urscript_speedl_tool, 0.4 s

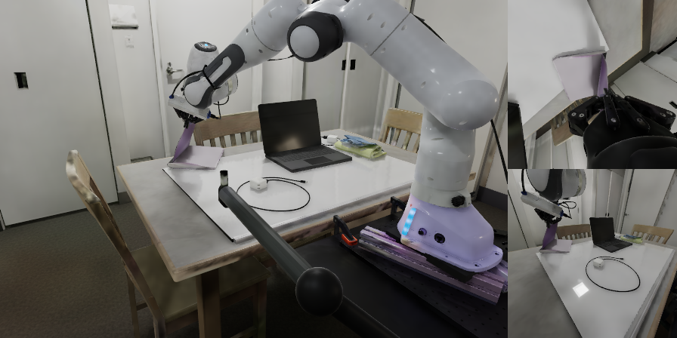R -253 315 1255, -31 83 47, -93 -37 5, 4. Camera 494, 0 37 93, 100 0 0

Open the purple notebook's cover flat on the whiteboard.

speedl(in_tool([0.049, -0.140, -0.079, -0.15, 0.14, -0.34]), a=5)
rq_move(254)
